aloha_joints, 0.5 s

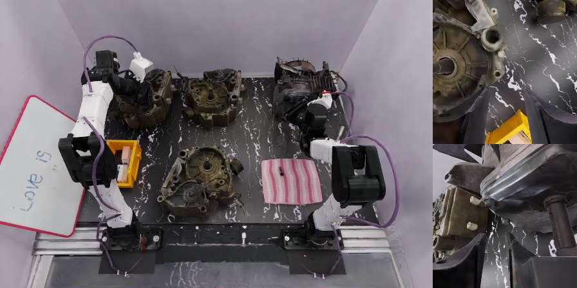R joints 2 94 41 39 -4 44, 465 -255 144, 97 9 -23, -9 -74 -67, 24. L joints 5 108 104 -54 28 37, 453 288 200, 52 -42 -74, -63 -77 0, 40. Camera -183 18 949, 51 0 -86, 0 -100 0
[0.090, 1.880, 1.824, -0.950, 0.484, 0.651, 0.47, 0.039, 1.636, 0.718, 0.678, -0.065, 0.767, 0.28]

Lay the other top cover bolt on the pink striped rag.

[0.090, 1.880, 1.824, -0.950, 0.484, 0.651, 0.47, 0.024, 1.672, 0.777, 0.698, -0.077, 0.769, 0.28]
